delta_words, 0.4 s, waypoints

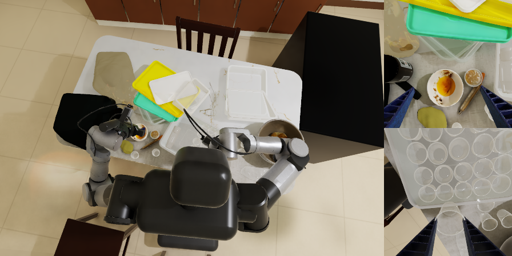R 154 1057 178, -4 100 3, 59 0 81, 41. L -291 1030 336, 19 84 51, 94 0 -35, 103. Camera 1201, 1 95 30, 100 -1 0

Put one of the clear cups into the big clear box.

R left 152 down 12 away 59 cw 5 close 3
